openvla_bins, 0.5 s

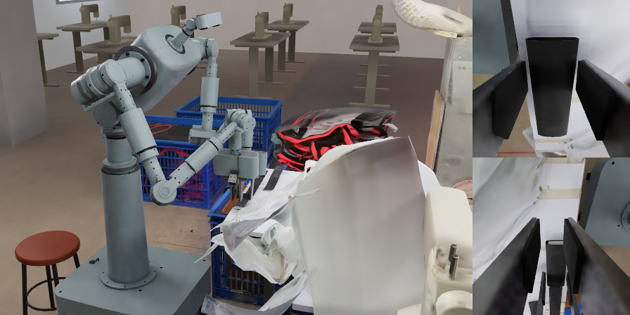R 2 138 1818, 3 88 47, -96 -10 25, 21. L 31 146 1971, -4 98 21, 96 10 -25, 44. Camera 850, 0 -94 -34

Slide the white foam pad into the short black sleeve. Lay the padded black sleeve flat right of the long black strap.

126 127 125 129 127 128 59 126 142 127 128 128 128 95
